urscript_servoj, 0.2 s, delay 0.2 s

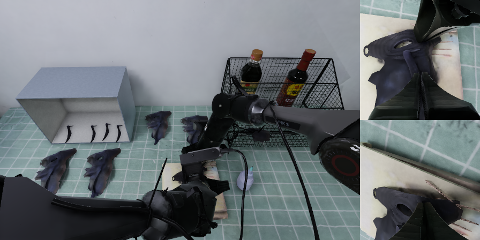R joints 28 123 -89 21 61 -1, 326 -23 46, -19 29 -94, 32 -89 -33, 0. L joints -67 107 -58 52 34 -116, 255 -18 69, 54 -12 -83, 8 -98 19, 0. Camera 26 38 561, 69 -2 -72, -2 -100 1
servoj([0.4878, 2.1501, -1.5528, 0.3680, 1.0644, -0.0206]) # right
rq_move(255) # right
servoj([-1.1616, 1.8616, -1.0166, 0.9116, 0.5977, -2.0186]) # left
rq_move(255) # left

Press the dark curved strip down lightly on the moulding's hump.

servoj([0.4886, 2.1586, -1.5563, 0.3631, 1.0701, -0.0152]) # right
servoj([-1.1542, 1.8779, -1.0026, 0.9268, 0.5782, -2.0382]) # left
